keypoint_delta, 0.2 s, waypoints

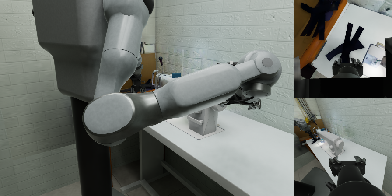R 319 276 733, 19 59 78, 97 1 -25, 89. L -46 465 1367, 12 97 22, 88 0 -48, 53. Camera 483, 0 31 95, 100 0 0

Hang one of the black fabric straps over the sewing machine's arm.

L501502500496501501504501497
